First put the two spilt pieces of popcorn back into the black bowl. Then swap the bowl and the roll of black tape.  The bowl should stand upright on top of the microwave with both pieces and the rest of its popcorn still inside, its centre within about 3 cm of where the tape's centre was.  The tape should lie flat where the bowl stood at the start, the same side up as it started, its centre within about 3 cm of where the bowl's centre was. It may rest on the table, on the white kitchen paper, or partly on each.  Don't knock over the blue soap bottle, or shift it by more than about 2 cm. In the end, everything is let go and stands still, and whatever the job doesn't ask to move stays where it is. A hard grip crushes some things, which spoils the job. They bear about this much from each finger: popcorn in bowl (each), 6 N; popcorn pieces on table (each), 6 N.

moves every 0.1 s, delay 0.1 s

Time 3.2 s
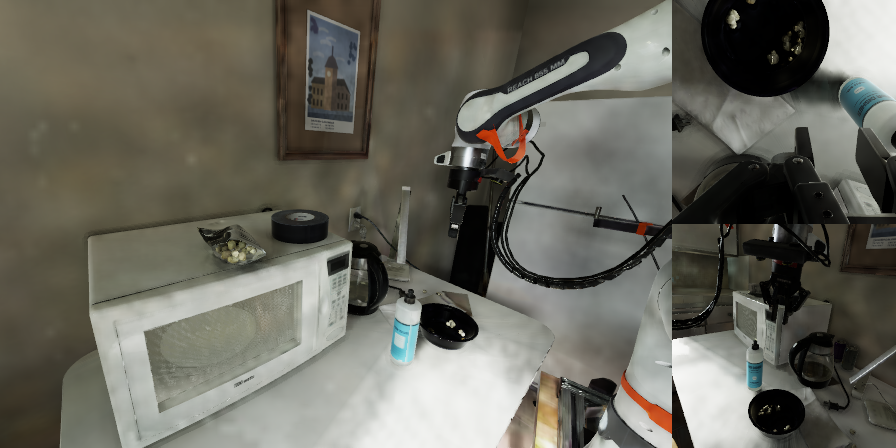C518 R583561427495600493461492408032e632464325

R531505538504496497500
R533505541504495497500
R530504537504496497500
R528504534504496497500
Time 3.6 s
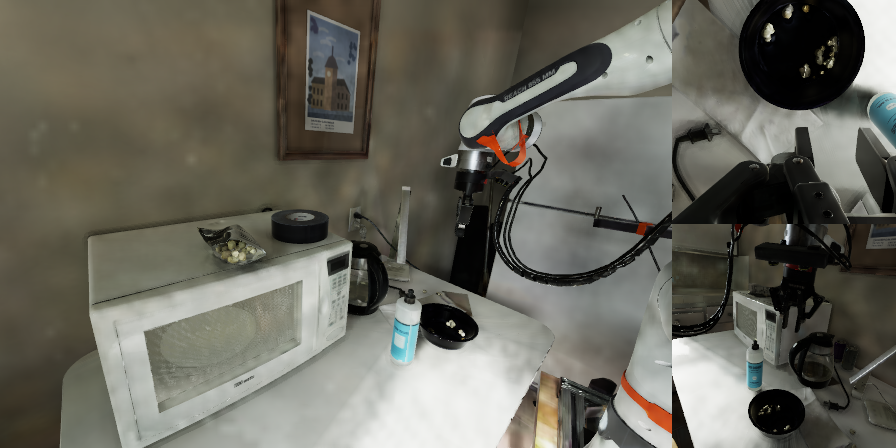C518 R591562436496600495463494407032e630464328

R524503530503496497500
R521503528503496498500
R519502525503497498500
R517501523503497498500
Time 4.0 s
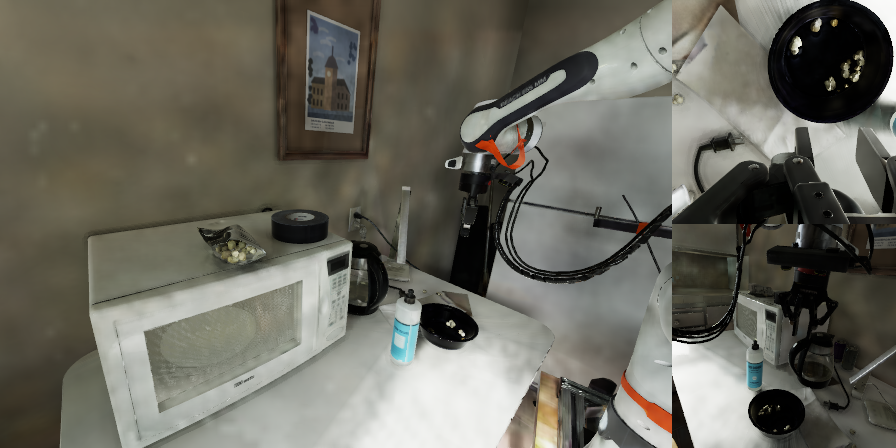C518 R597564442498600497465497406032e628464332

R514500519503498499500
R513500518502498499500
R512500516502498499500
R511500516502498499500
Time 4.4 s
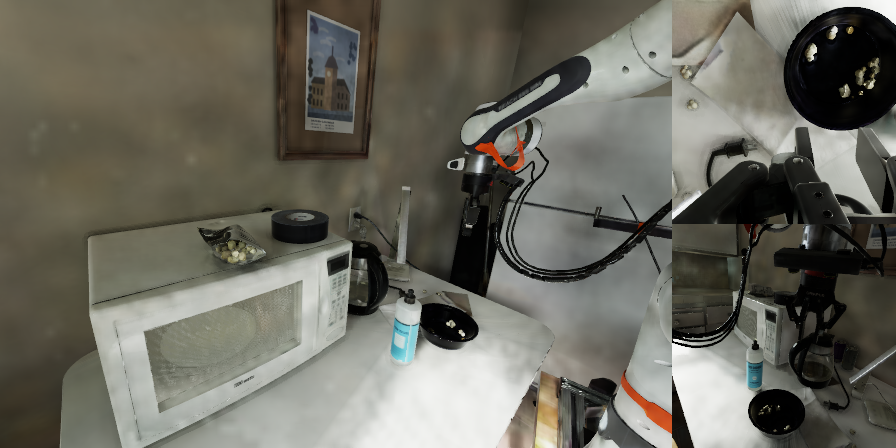C518 R601565445499600498466498406032e627464334

R511500516502498499500
R509499514502498499500
R507499512
R505498510
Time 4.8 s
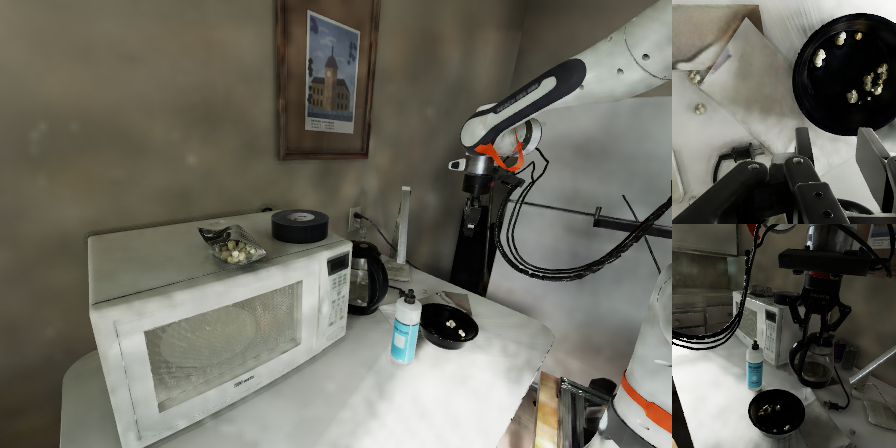C518 R603565447500600498466499406032e626464335

R504498509
R504498508
R504498508
R504498507
